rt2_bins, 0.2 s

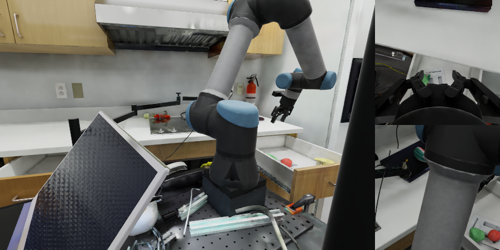R 282 -578 276, 35 1 -94, 1 -100 0, 80. Camera -387 362 503, 86 -45 -24, -46 -89 0

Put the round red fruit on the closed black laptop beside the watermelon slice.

0 91 140 106 128 129 127 15
